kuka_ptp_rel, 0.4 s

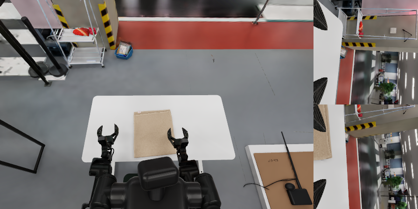R joints 25 -3 8 -125 -4 14 -5, 466 -162 154, 98 8 -18, 7 -99 -10, 88. L joints 24 20 7 -122 25 10 11, 485 342 169, 98 10 -15, 11 -99 6, 88. Camera -29 19 1353, 50 -3 -87, -1 -100 3

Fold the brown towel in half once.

R: PTP_REL {A1 -3.75, A2 -5.15, A3 1.08, A4 -6.31, A5 -7.03, A6 18.97, A7 -6.95}
R: GRIP(71.5)
L: PTP_REL {A1 -1.36, A2 2.30, A3 -5.24, A4 -8.23, A5 3.99, A6 16.51, A7 10.26}
L: GRIP(71.7)
